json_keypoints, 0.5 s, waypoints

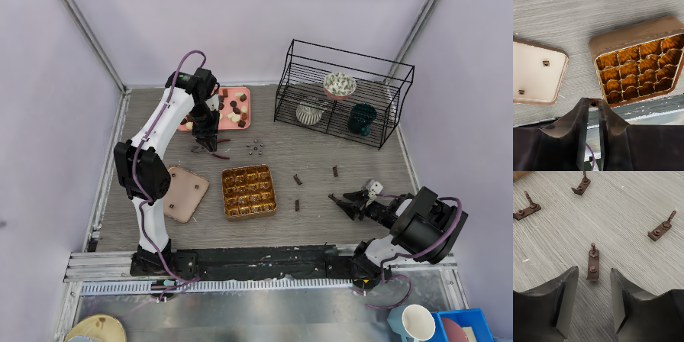R 219 -282 36, 61 76 -24, 78 -63 -1, 35. L 344 157 171, 3 -17 -99, -4 -99 17, 12. Camera -133 0 939, 45 2 -89, 2 -100 -1
{"right": {"points": [145.5, -372.6, 64.9, 197.1, -264.5, 36.4, 240.0, -299.2, 35.9]}, "left": {"points": [340.2, 177.0, 289.1, 343.6, 141.4, 173.5, 344.8, 172.4, 168.3]}}

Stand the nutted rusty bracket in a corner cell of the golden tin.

{"right": {"points": [149.5, -366.2, 47.6, 201.1, -258.4, 18.0, 244.3, -293.4, 18.0]}, "left": {"points": [340.2, 177.1, 288.9, 343.7, 147.1, 172.3, 344.4, 166.8, 169.0]}}
